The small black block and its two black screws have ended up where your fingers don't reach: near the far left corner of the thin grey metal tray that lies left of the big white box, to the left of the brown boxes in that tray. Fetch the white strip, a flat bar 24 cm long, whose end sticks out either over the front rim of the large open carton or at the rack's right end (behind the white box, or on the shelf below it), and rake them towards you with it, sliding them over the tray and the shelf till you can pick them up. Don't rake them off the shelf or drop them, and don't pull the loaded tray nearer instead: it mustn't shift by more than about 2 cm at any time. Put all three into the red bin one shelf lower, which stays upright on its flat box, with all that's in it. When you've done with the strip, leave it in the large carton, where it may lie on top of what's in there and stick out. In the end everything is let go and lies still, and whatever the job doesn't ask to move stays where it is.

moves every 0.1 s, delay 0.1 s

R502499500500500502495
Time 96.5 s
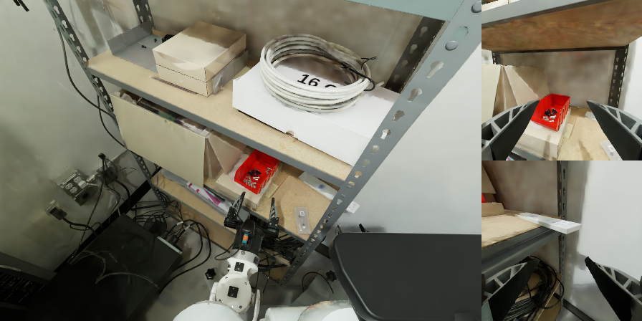C552 R598711338500532595600500500078e586651209 L512654339526497597597496474078e482643199

R503499500500501504495
R508498501501502508493
R511497501501502511495
R515496501501502514493
R516495501501503516495
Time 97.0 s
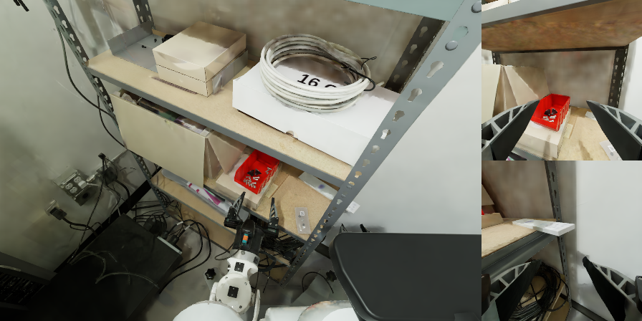C552 R601710338496530595598519498068e587652210 L512654339526497597597496474078e482643199

R518495501501503516492
R517495502501503517494
R518496502501503516493
R517496502501503516495
R516496502501503517500
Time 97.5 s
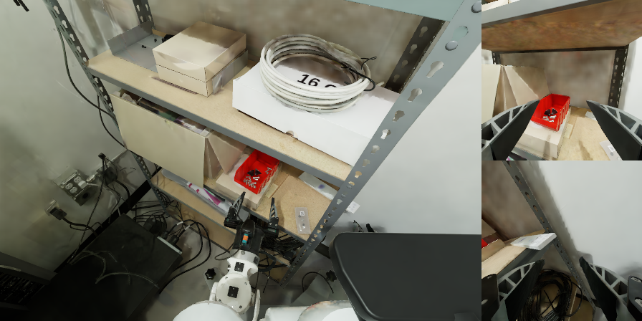C552 R609707339492526596587549493057e588653212 L512654339526497597597496474078e482643199

R515495502502504517500
R512495503502504516500
R509496504502503516500
R505495505503503517500
R504496506504504517500
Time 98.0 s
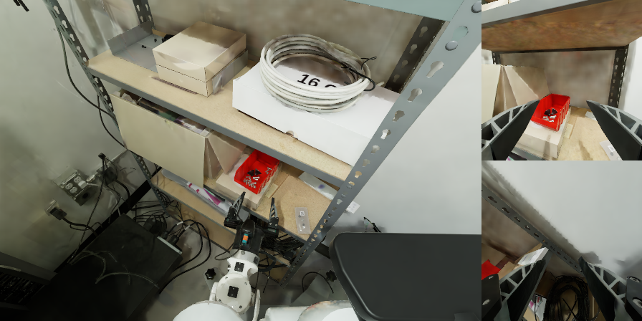C552 R614705341490520598567574492056e588655216 L512654339526497597597496474078e482643199

R502496506504504517495
R502496506503504517495
R503496506503504517500
R503496506504504517500
R502496505504504517500
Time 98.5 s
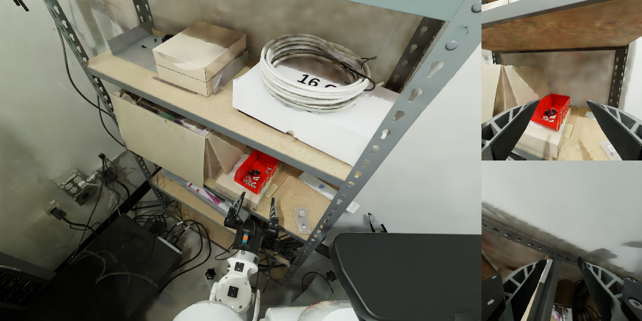C552 R615702344492510599540592494052e585657220 L512654339526497597597496474078e482643199

R502496505503504517500
R502496506503504517500
R502496506504504517500
R502496505503504515500
R502497505503503513500
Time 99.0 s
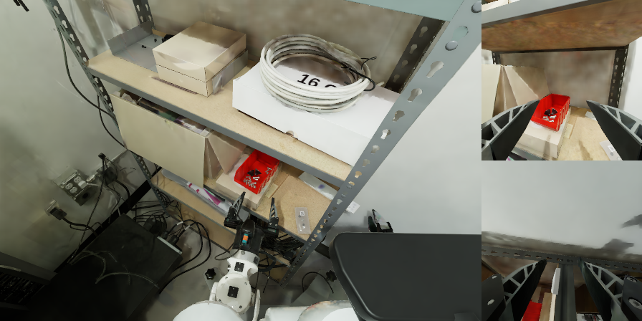C552 R615700346497502600510600498052e582658225 L512654339526497597597496474078e482643199

R501498504502502509500
R501499502501502506500
R501499501500501503500
hold
hold
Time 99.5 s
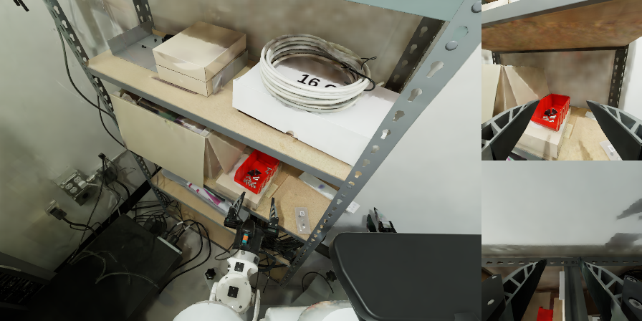C552 R616699347499500600500600500052e580659227 L512654339526497597597496474078e482643199

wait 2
R494500503501497500500
R487500507500494500500
R479500512500491500489
R476499514500491500490
R482500511500493500494
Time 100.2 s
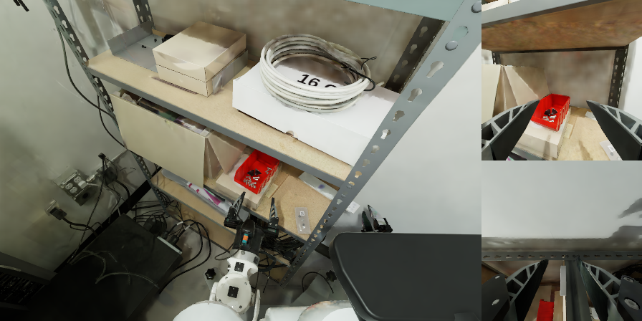C552 R609699351489500599499600500042e581659228 L512654339526497597597496474078e482643199

R486501510500497499490
R488501510500499499490
R488500509500499500494
R491501507
R493501506
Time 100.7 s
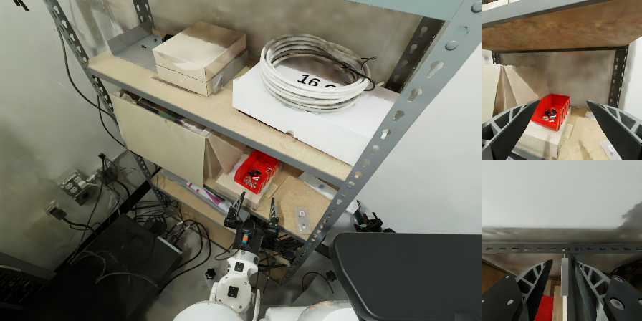C552 R603699356486500599500600500032e582660231 L512654339526497597597496474078e482643199

R493501505
R493501505
R493501505
R493501505
R496501503500500500468
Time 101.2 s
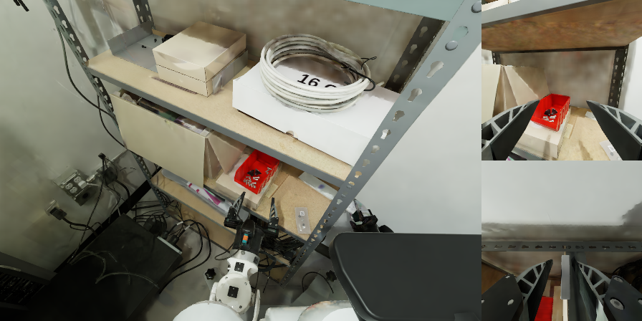C552 R601699358486500599500600500032e580660233 L512654339526497597597496474078e482643199

R498501501500500501468
R499501500500500500483
R499500500500500500491
R499500500500500500491
R499500500500500500491
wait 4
R500495500 L500499499501501500500
R500491500 L499497498501502499500
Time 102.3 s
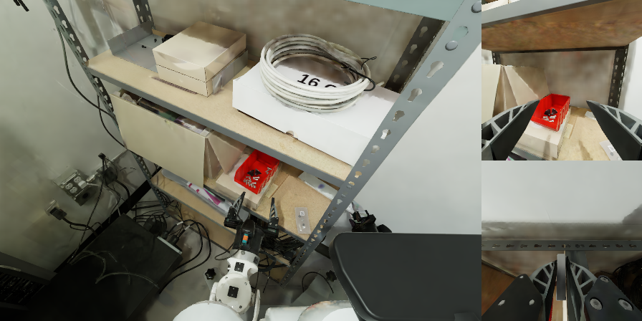C552 R600698359486500599500600500010e580660233 L512653339526497597596496474078e480642198

R499482499500496500491 L499495495502505499500
R498475498500494500491 L499492492503507499500
R499467498501490500491 L497491491503508499500
R496465498500487500491 L497489491504509498500
R500476499500491498491 L497492494503506499500
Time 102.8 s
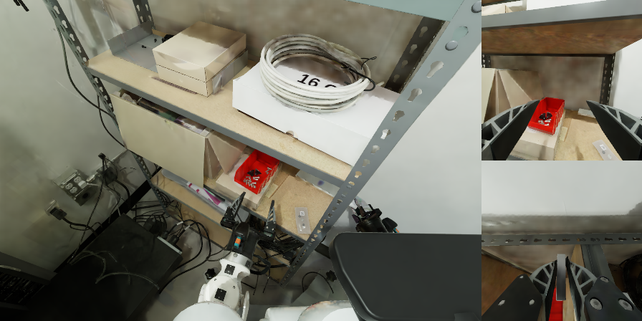C552 R597686358471500596499600499010e583660231 L511649335538491592592494462078e475640198

R498474498501490499491e528500494 L497493493503506499500
R495469497500485500491e538500496 L498491491504508498500
R495476497500488498491 L498495494502506500500
R495476498501488499491 L498495493502506500500
R493469498501484500491e538497506 L498491491504508498500
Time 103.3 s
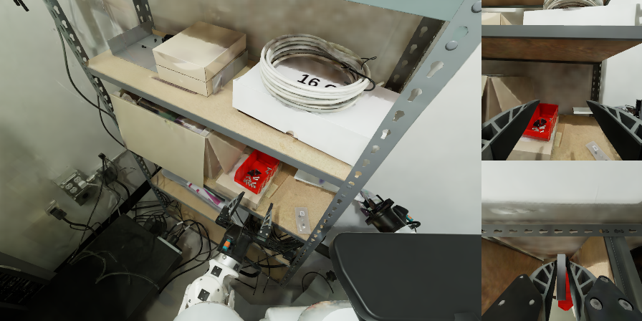C552 R594674356452500587498600499010e595660230 L510645332548485587587494451078e467638198

R499473501501489498491e540495502 L497493493503506499500
R494477498500488498491 L497495493502506499500
R491471496500484500491 L498491491503508498500
R496474500501489499491e542488507 L498494494503505499500
R491478500500489498491 L498495494503505500500
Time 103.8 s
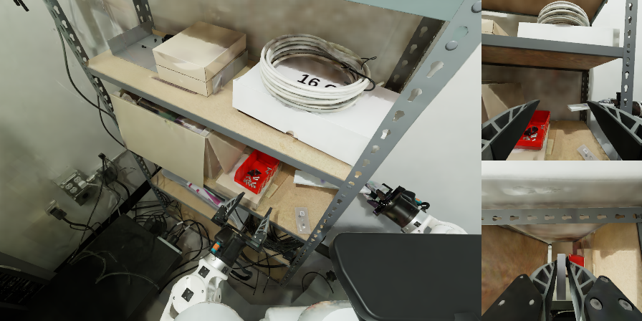C552 R592658356434499575499600501010e613656234 L509641328557479580581494441078e461636200

R483475496500485499491 L498493492503508499500
R487475499501488499491e539482513 L497494494503506499500
R483479499500488498491e538479514 L497494494503505499500
R476478498500486499491 L498492493503507498500
R476476499501487499491 L498493493503507499500
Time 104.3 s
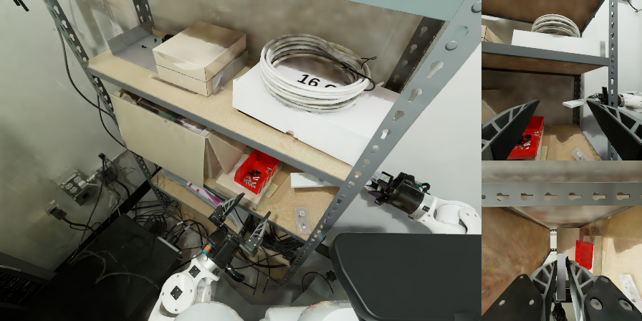C552 R583646355418500557499600500010e631648241 L509637324565473571572495431078e456635201

R475478499500487499491e530477524 L497493493503507499500
R472479499500486499491e531472529 L497491493503507499500
R476484499500487499491 L497492494503506499500
R476487498500487500491 L498492494504506499500
R477490498501487499491e516477529 L498493494504506499500
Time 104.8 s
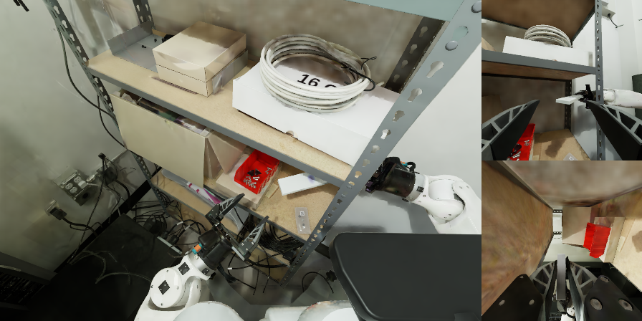C552 R570637354407499536499600499010e642638253 L508633320573468561563497423078e451634204

R480491499501489499491 L498493495503506499500
R488497500500493498491 L498496497502504499500
R490497499500494500491 L498496497502503500500
R490498499500494500491 L499496496502503499500
R491500499500494499491 L499496497502503499500
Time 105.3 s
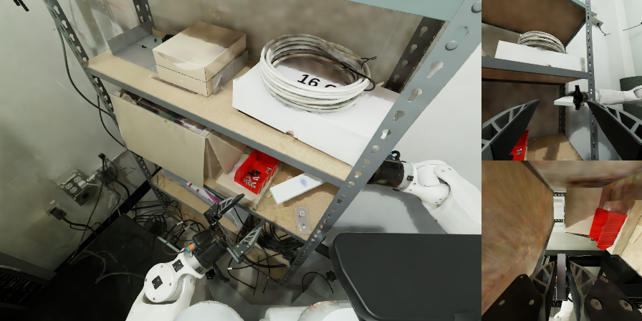C552 R562634353402499522499600500010e646630264 L507631318576464554557499418078e448633206

R493499499500495499491 L499497498
R494499500500496499491 L499497498501502500500
R496499500 L499497498
R496500500500497499491 L499498498501502500500
R496499500500496499491e503486512 L499498497
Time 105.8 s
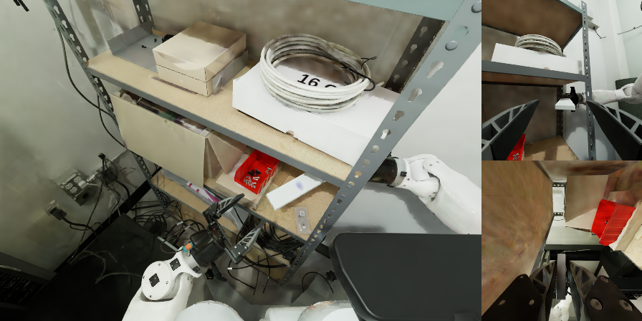C552 R558634352401499515499600500010e648624270 L507629317578463551554499416078e447633207

R496499501500497499491 L499498498501502500500
hold
hold
hold
hold
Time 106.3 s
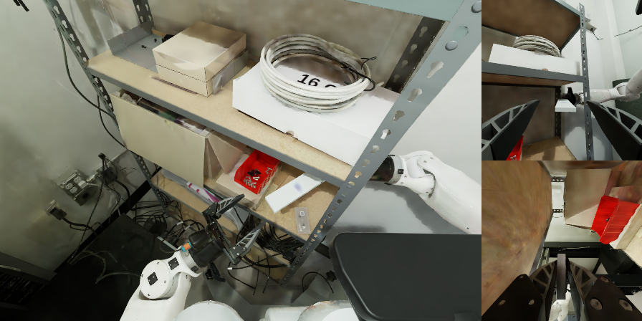C552 R557633352401500512500600500010e648621273 L507629316579463549553500415078e447634208

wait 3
L507504503
L514507506500498499500
L521508510500498499491
L523508511500498499491
L518505509500499499494
L515502508500500499490
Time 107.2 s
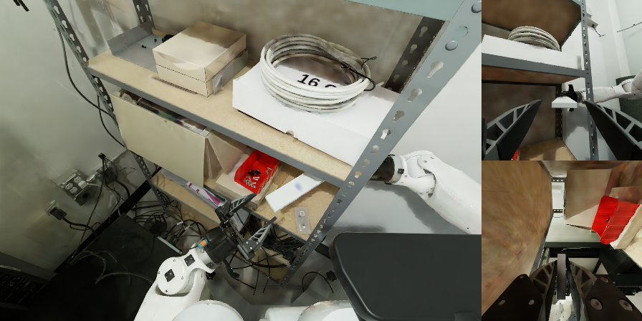C552 R557633352401500512500600500010e648621273 L516633320577462551555500416070e450639211

L513501508500500499491
L511500507500500499495
L509500506
L507500505
L506500505
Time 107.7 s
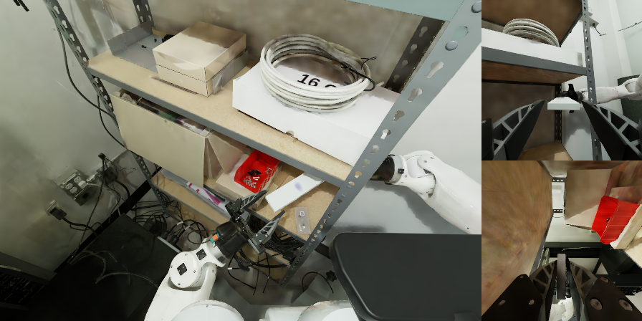C552 R557633352401500512500600500010e648621273 L521633324577462550555500416062e452643215

L506500505
L507500504
L506500504
L503500503499499500460
L501501501499499500460
